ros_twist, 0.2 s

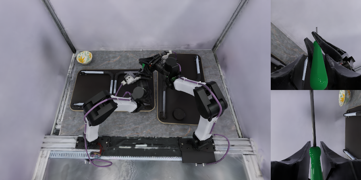R 440 16 247, 67 74 -2, -2 -1 -100, 17. L 382 10 246, 96 24 16, 3 -64 77, 37. Camera -134 17 944, 47 4 -88, 2 -100 -3

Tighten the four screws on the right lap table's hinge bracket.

right_twist: {linear: {x: 0.023, y: -0.003, z: -0.019}, angular: {x: 0.01, y: 0.03, z: 0.01}}
right_gripper: {position: 0.000}
left_twist: {linear: {x: 0.000, y: 0.000, z: 0.000}, angular: {x: -0.02, y: -0.01, z: 0.00}}
left_gripper: {position: 0.036}
